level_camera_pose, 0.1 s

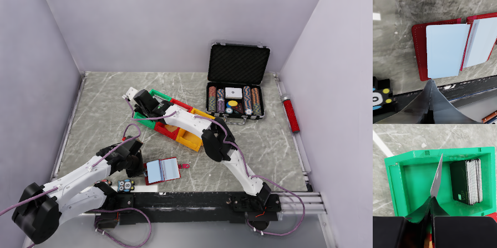R -157 865 588, -40 67 63, 55 -37 75, 1. L -158 911 296, 29 93 23, 92 -34 21, 0. Camera 960, 2 86 51, 100 -2 0
R461716397460567563555463575001 L460728324529593523592466521000

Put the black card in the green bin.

R461719399462566565557462573000
